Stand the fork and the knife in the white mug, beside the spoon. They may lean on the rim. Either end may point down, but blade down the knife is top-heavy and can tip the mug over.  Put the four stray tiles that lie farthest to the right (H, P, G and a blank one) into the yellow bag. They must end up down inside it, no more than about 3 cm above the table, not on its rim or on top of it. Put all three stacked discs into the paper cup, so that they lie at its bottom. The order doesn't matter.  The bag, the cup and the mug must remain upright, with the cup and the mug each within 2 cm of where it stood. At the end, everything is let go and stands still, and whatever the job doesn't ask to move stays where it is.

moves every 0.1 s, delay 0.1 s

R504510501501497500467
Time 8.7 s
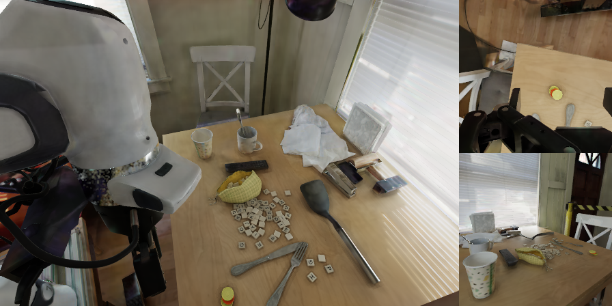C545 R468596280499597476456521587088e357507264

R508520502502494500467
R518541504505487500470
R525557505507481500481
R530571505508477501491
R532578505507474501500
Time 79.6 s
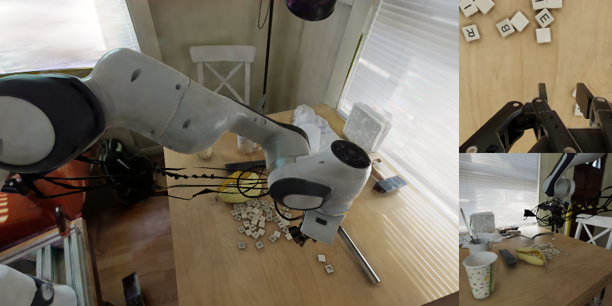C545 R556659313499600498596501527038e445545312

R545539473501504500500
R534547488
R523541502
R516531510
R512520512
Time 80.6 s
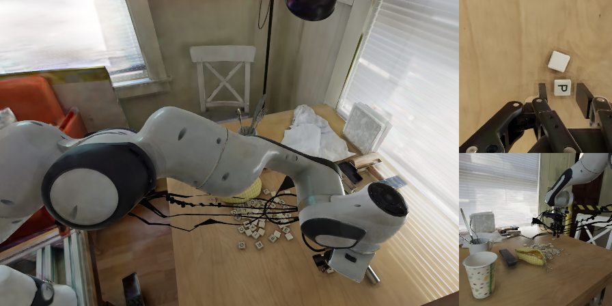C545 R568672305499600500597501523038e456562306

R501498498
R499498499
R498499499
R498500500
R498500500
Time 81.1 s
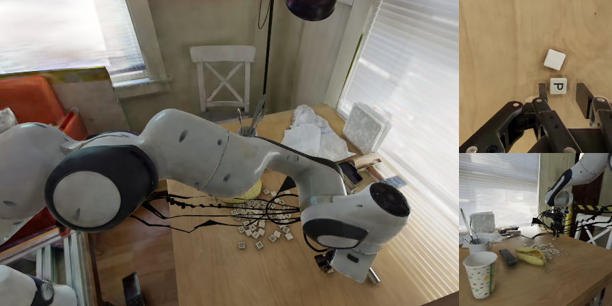C545 R569672305499600499597501524038e456563306

R498500500
R498500500
R498500500
R498500500
R498500500
R498500500
R498500500
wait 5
R500502501
R500505501
R500509501
R501512502500499499500
R502510502
R504509502
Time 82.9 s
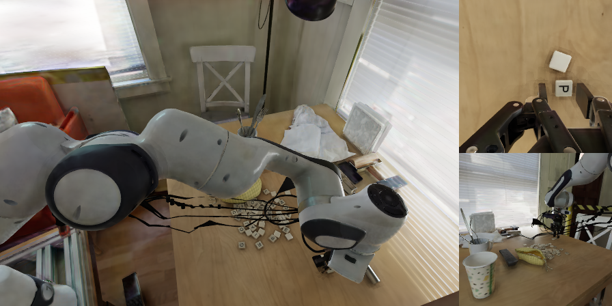C545 R567674305498600499597502524038e456564306

R505507502
R506505501
R506505501
R506505501
R505505501500499498463
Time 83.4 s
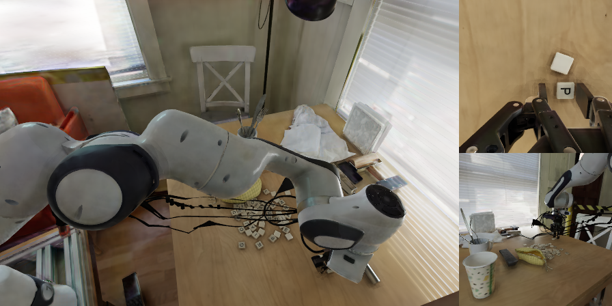C545 R567674305498600499597502524038e456564307

R504504501500499499463
R503502501500500500466
R502500501500500500477
R502499501500500500483
R502499500500500500483
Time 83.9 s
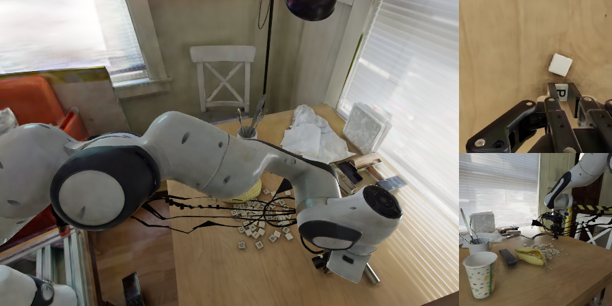C545 R568676306499600499597501525017e456565307

R502500500500500500483
hold
hold
hold
hold
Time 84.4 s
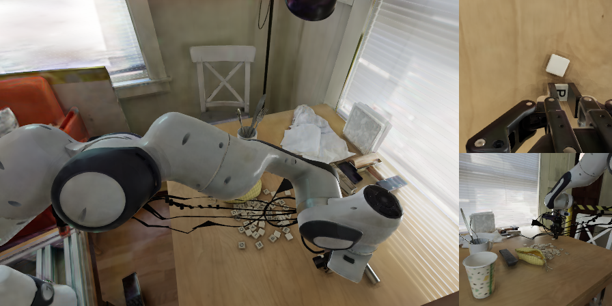C545 R568676306500600499597500525017e456565306

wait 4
R497485502
R495471504500499500490
R485464515500497501490
R473459525500497501490
R454463542500496502490
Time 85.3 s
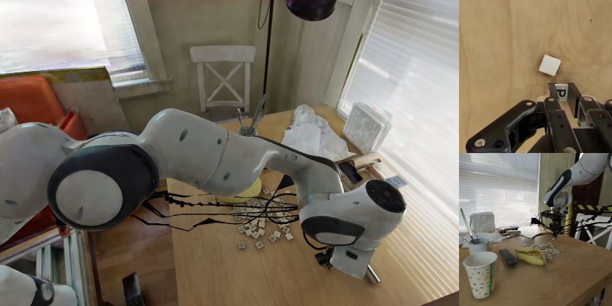C545 R570671308501600499597499526017e455563307

R438470553499496502490
R428475560499496502490
R424478560499496501490
R423479558499497501490
R424479555499497500490
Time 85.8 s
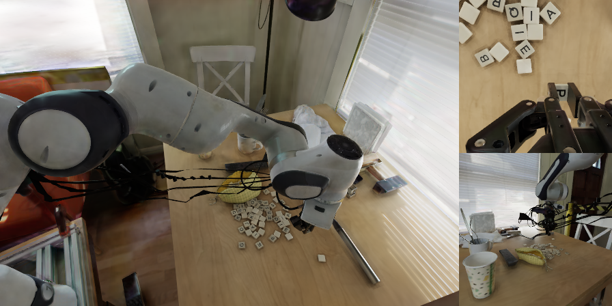C545 R551662335500600500594501534017e442548319

R425480553499498500490e450450511
R427481552499498500490e452454507
R427483553500498500490
R428485555501497500490
R429488556501497500490
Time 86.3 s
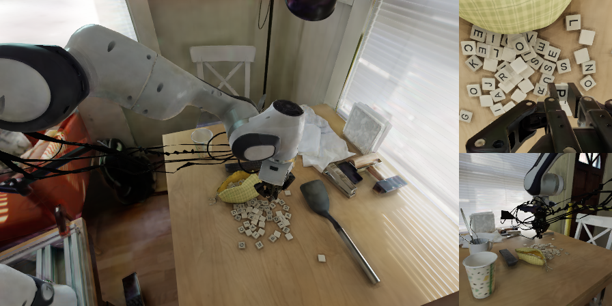C545 R530658357499600498592502539017e428538326

R430490556501497499490
R438495547501498499490
R447499539501498499490
R462511521
R476521508
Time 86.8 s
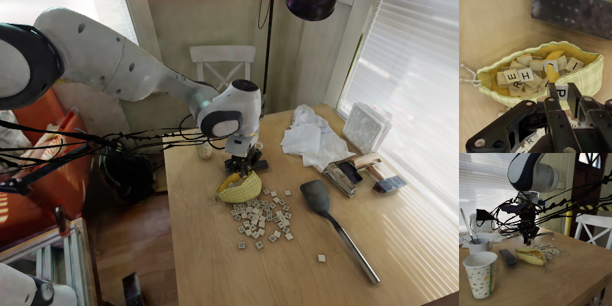C545 R508658380499600499589501545017e417534330

R487530497
R494536493
R497528493
R498518495
R499507496
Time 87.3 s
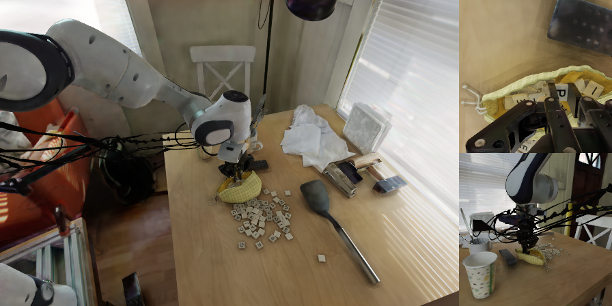C545 R504668382500600497589502545017e417537333

hold
R499498499
R498498498
R497499497
R496499497
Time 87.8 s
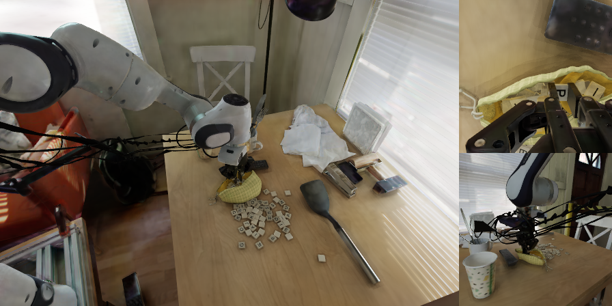C545 R504669382500600499590500543017e417537333

R496498498
R497497499
R497496500
R498497500
R498499500
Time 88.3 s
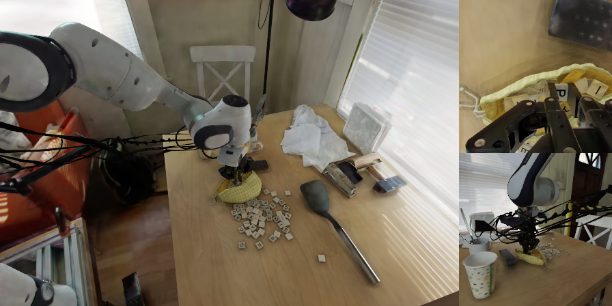C545 R504669381500600499590500544017e417537333

hold
hold
hold
hold
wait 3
R502500500499500500514
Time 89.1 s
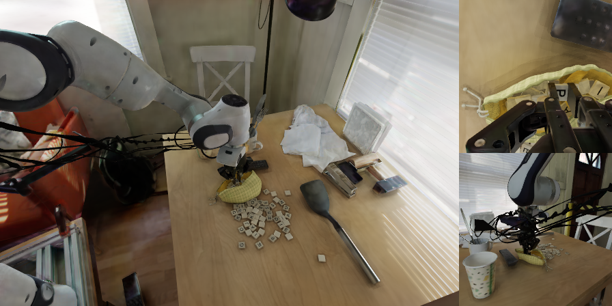C545 R503669381500600499590501544017e417536333

R501500500499500500510
R502485501499500500510
R502470501
R507461495499498500500
R509456488499496501500
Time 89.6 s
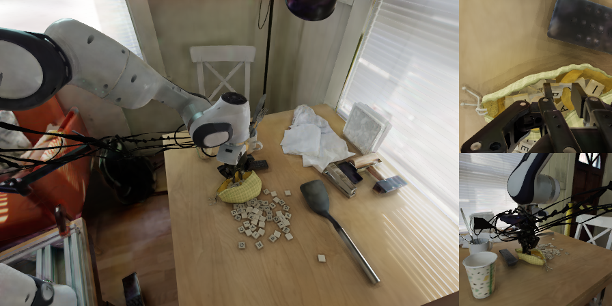C545 R504664382501600500589499545027e417535331

R520466471498490502500
R530477456498484502500
R543490441498478502500
R551497432497475502500
R555501429497473503510
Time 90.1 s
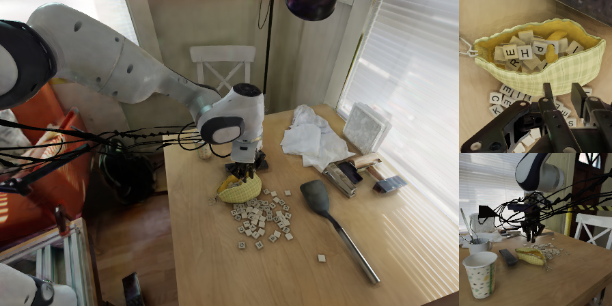C545 R517656367503600500579498561027e421531325

R556503433498471503510
R558506436498470503507
R560510438498470502500
R561515439497470502500
R562519439497470502500
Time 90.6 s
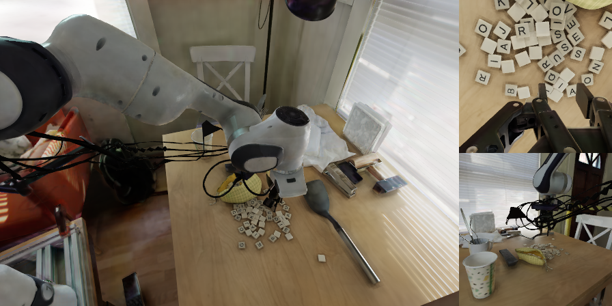C545 R536656343502600501556498583038e432534316

R563521439497470502500e551541470
R564522438497470502500e551547467
R558524444497473502500
R553525450498477503500
R538533467498483503500
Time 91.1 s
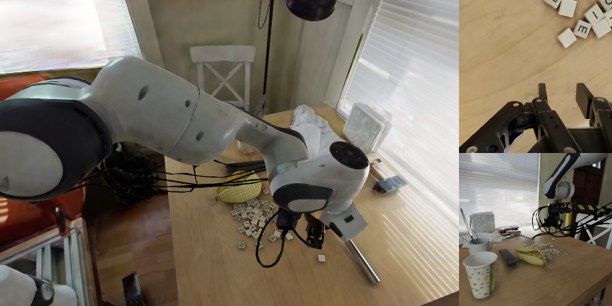C545 R558662318503600501521498598038e448545306

R527541481498488502500
R516535493497492502500
R510525499497495502500
R508513500497497501500
R507506499498498501500
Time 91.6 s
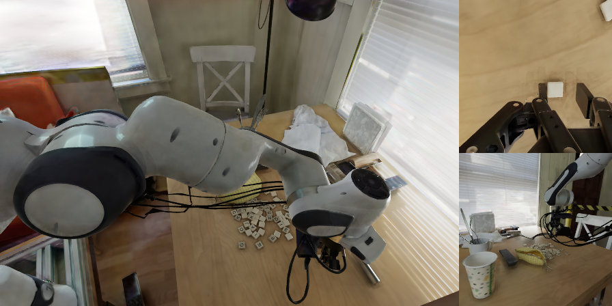C545 R564671314502600501512499599038e455555302

R505503496
R504504495498499502500
R502505495
R501505497
R501504499
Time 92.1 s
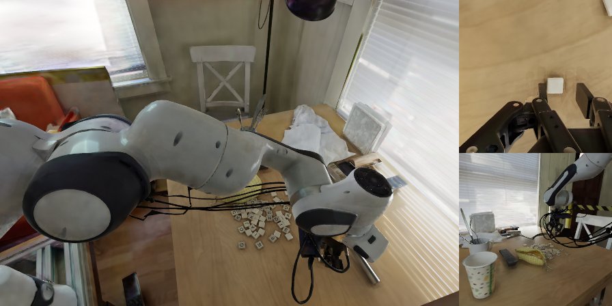C545 R565671313501600499510501599038e455557302

hold
hold
R499499501
R499498500
R498499500
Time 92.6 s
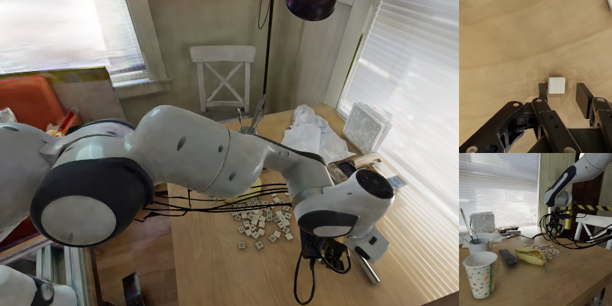C545 R565672313500600499510501599038e456558302

R498499500
R498499500
R498499500
R498499500
R498499500
R498499500
R498499500
R498499500
R498499500
R498499500
R498499500
R498503499
R497506499500499500500
R497509499500498500500
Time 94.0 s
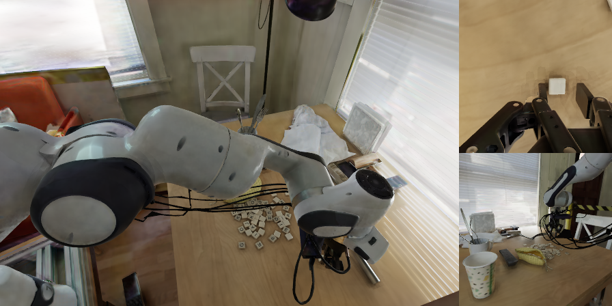C545 R565672313500600499511501599038e456558302

R499511498
R501509499
R503507499500497498500
R505505499500497498500
R506504499500497497500
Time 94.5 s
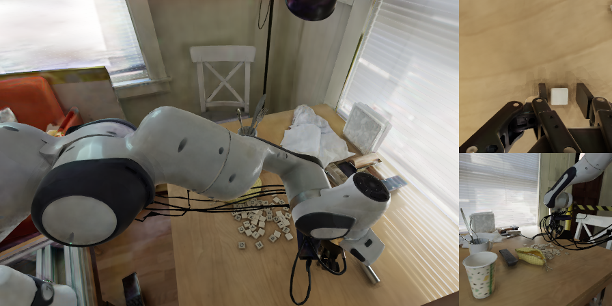C545 R563675313498600499511501599038e456558302

R506504499500498497500
R506504499500498497500
R505504499500498498463
R504503500500498499463
R503502500500499499466
